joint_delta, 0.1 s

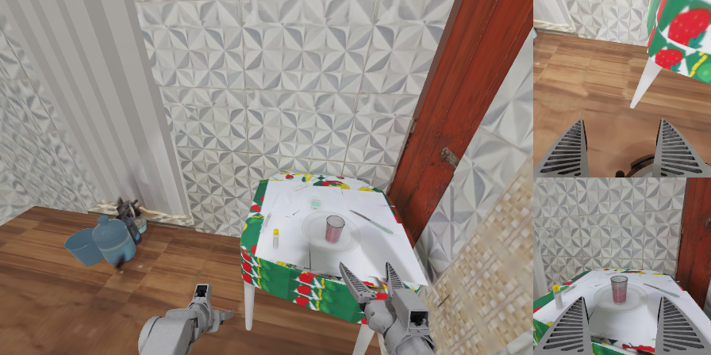R joints -105 -7 1 -127 6 8 -3, 420 -248 157, 98 0 -17, 0 -100 0, 119. L joints 67 0 0 -102 0 54 -1, 442 218 -152, 51 -2 -86, -1 -100 2, 119. Base. Camera 47 23 692, 84 1 -54, 0 -100 0

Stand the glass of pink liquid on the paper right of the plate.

B510499510
